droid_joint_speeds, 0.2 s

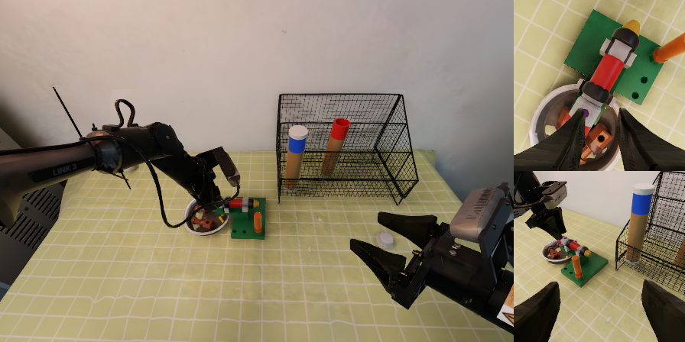R joints 36 28 -17 -5 12 6, 181 -148 239, 72 59 -36, 62 -78 -4, 69. L joints -18 100 -66 -25 48 62, 340 133 116, 16 -32 -93, -90 -44 -1, 25. Camera 20 22 548, 69 2 -73, 1 -100 -2

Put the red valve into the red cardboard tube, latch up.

[0.00, 0.00, 0.00, 0.00, 0.00, 0.00, 0.30, 0.01, 0.01, 0.00, 0.00, -0.01, 0.01, 0.74]
